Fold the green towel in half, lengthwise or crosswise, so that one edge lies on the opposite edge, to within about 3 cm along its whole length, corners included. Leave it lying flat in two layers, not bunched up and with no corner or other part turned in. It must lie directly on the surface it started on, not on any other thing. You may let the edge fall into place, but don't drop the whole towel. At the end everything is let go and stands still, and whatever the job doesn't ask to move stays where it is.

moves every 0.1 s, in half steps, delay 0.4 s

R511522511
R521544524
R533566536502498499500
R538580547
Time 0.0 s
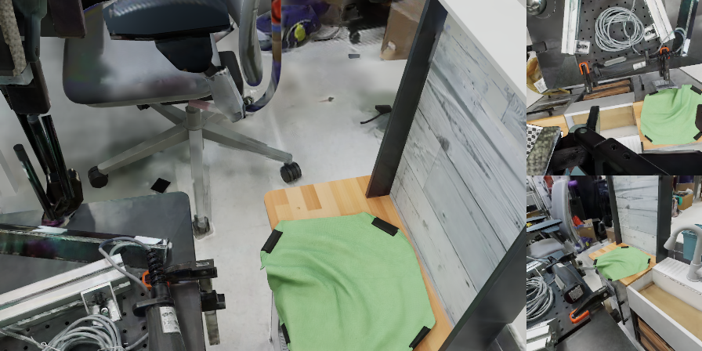C548 R463557328497600491499508600088e351500302

R539586551
R531564541
R531564541503500501500
R532564545
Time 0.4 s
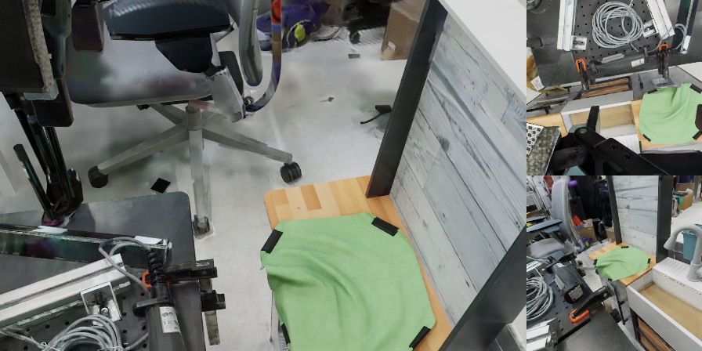C548 R466563330498600492498508600088e353499303

R536572550504500498500
R529560542
R529564542503500501500
R532566545
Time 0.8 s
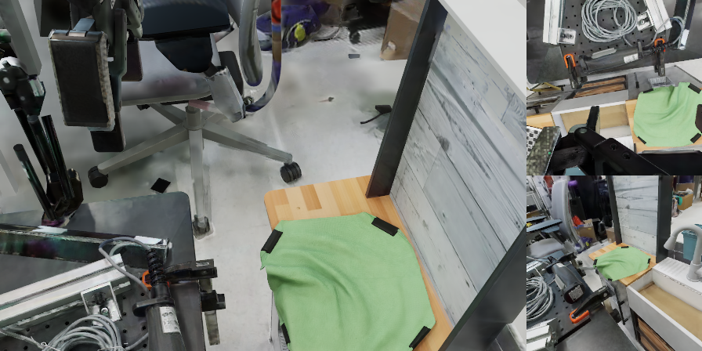C548 R471573335498600492497508600088e359495304

R536574550504500500500
R529560542
R530564544
R533566547503500501500
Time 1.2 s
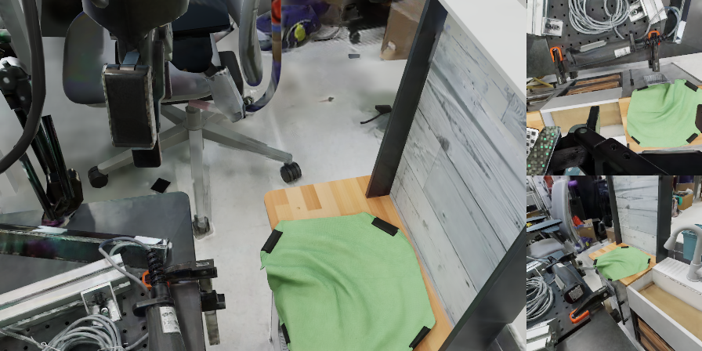C548 R475583340499600493496507600088e366492306

R537574551
R529562542
R530566544503500501500
R535566546
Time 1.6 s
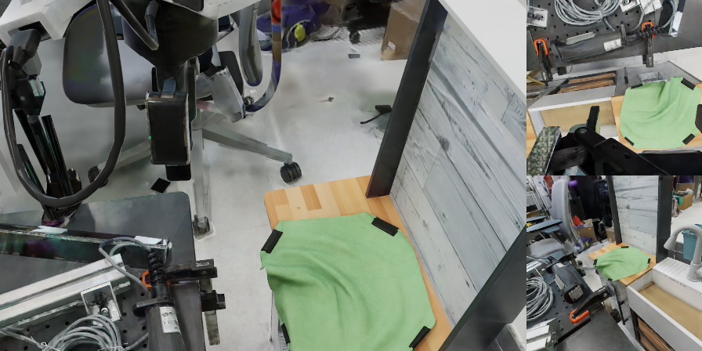C548 R480592345499600494495506600088e375488308

R541572550
R535558542
R541560539501500502500
R548564540
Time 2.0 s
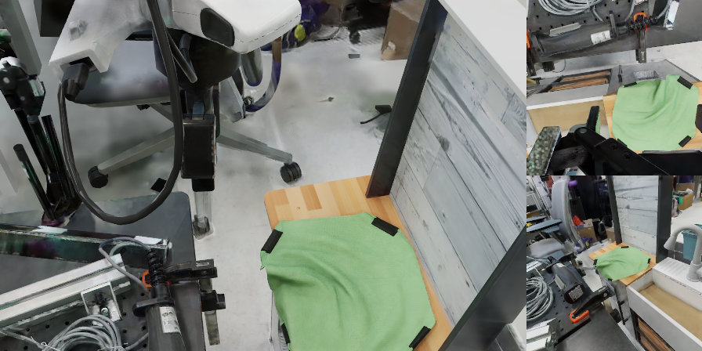C548 R484602350499600495494505600088e385486311

R554572544502498499500
R546558537
R544564538
R550566540
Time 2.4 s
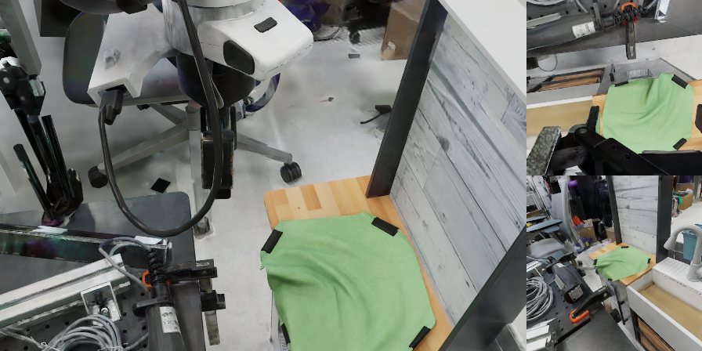C548 R487612356499600496493504600088e396485314

R554572544
R544560538500500500500
R546564541
R549568542502500499500
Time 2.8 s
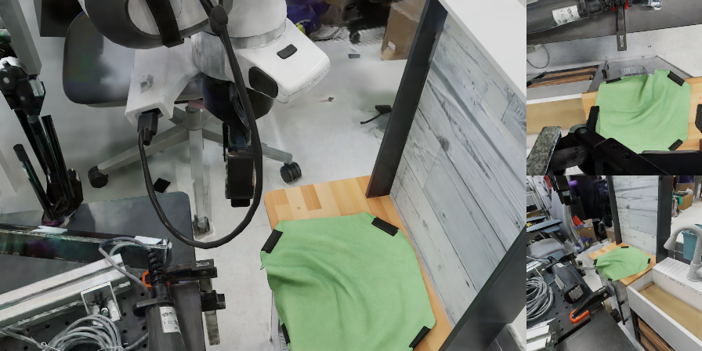C548 R492621361499600497492503600088e409486316

R553574547
R545562539
R546566541502500499500
R549570544
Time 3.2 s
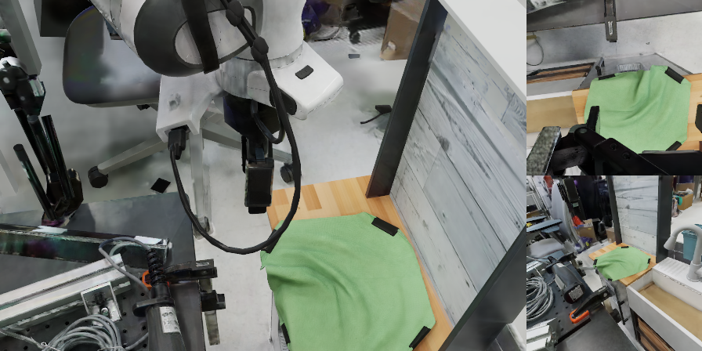C548 R497631366499600497491503600088e422489319

R553576547501498497500
R544564538
R547568539
R550572542502500499500
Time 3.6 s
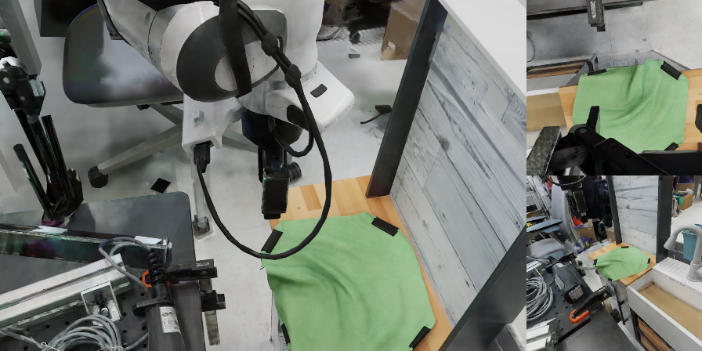C548 R501640371499600498490502600088e434494321

R555578546
R547564539
R550568540
R552572541498500496500
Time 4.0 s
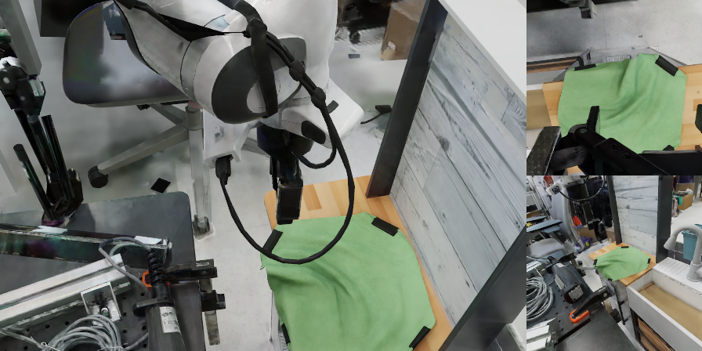C548 R506649376499600499489501599088e444500324

R556574544
R549564538
R545560535
R543552529
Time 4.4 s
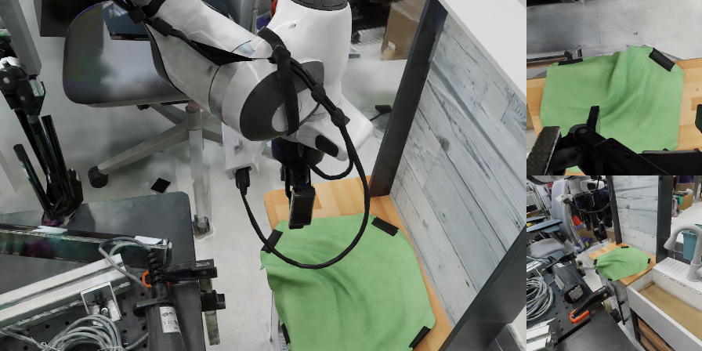C548 R510659381499600500489499599088e453508328

R541546526
R538540523
R535534520
R531528517
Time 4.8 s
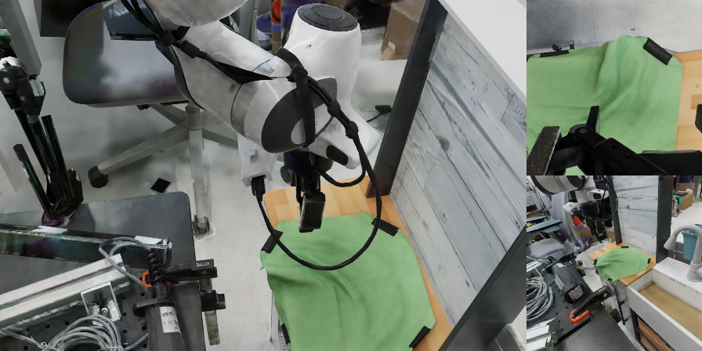C548 R514668386499600500488499599088e459516332

R528522514
R527520512
R526518511
R526518511
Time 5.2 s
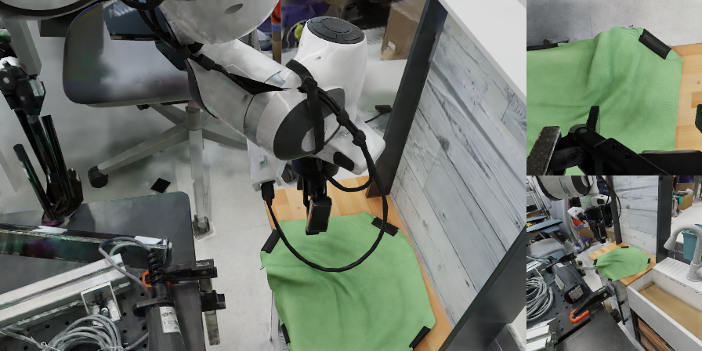C548 R517673389498600501488499599088e462522335

R523514508
R519510505
R516506502
R516502502
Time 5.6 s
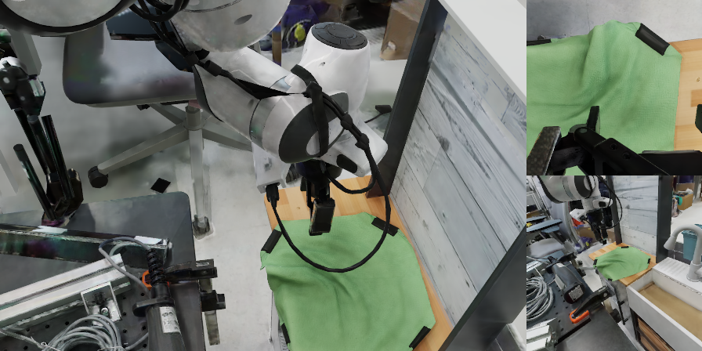C548 R519676391499600501489499599088e464525336

R513500501
R509500501
hold
hold
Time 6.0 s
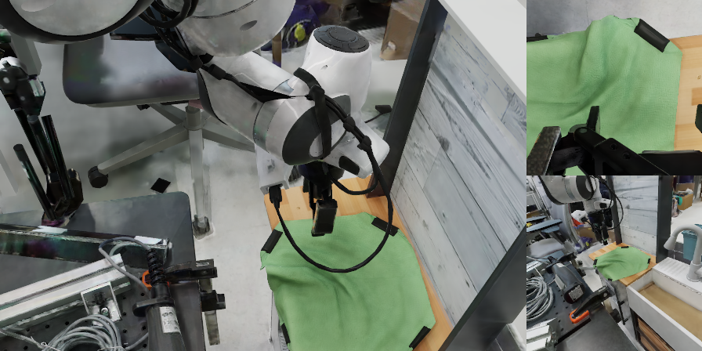C548 R520678392499600501489499599088e464526337

hold
hold
hold
hold
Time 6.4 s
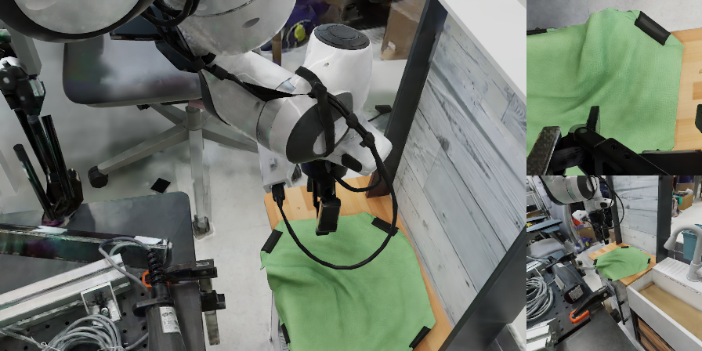C548 R522678392501600500489500599088e464527338

R509516520500500500460
R519534544500500500460
R519534544500500500460
R525550554501502502464
R529558557501502502474
R529550546500502500483
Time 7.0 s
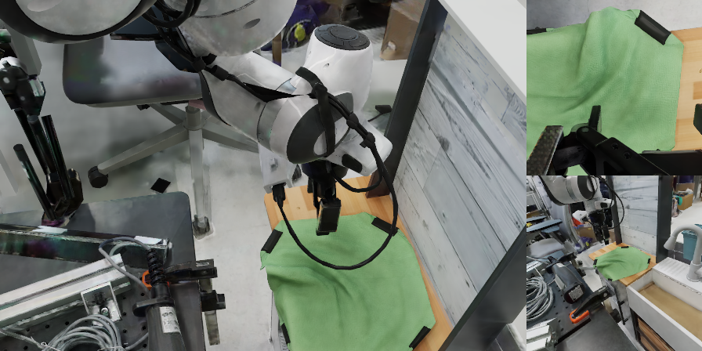C548 R522678393501600500489500599081e465528338

R528554545500504500493
R524554540
R522550536
R520542531
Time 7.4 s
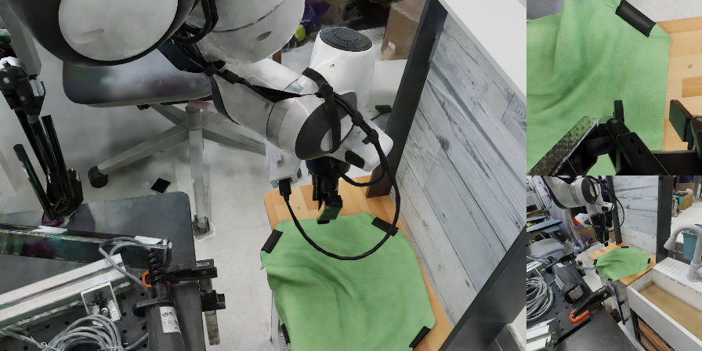C548 R524684400501600500489500599044e467535342

R517538525
R515532520
R511528515
R510524513
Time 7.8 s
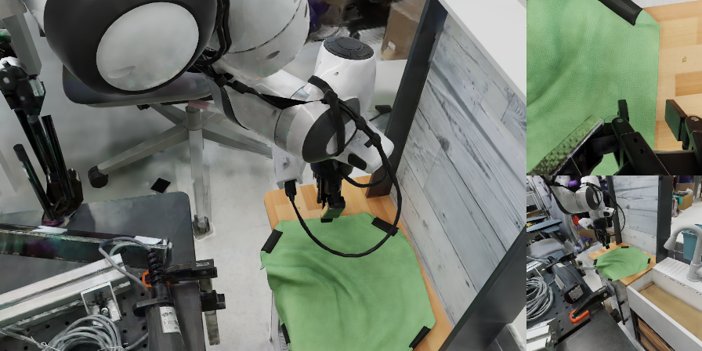C548 R527691405501600499489501599040e468544346

R507520510
R507518510
R504518509
R503516507
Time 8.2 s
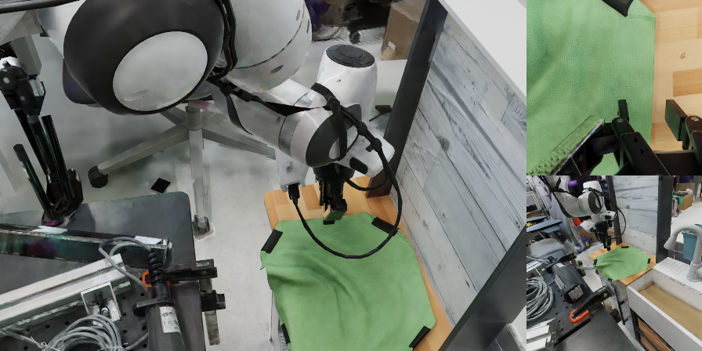C548 R529696407501600499490501599040e469549347

R502512506
R502506506
R502502506501502502495
R502500504501502502495
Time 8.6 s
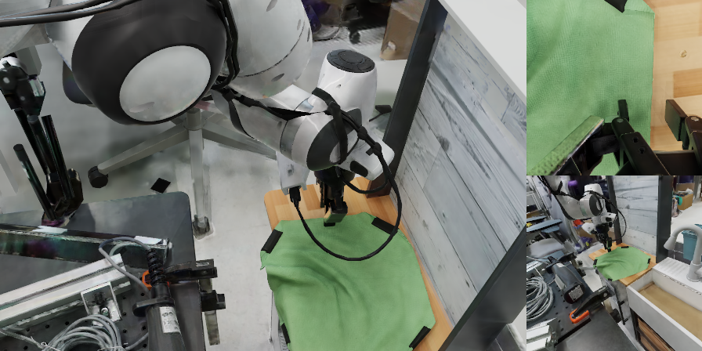C548 R529698408502600499490501599040e469552348

R502500504501502502491
R501502502501502502495
R498502501501500502490
R498502501501498502494
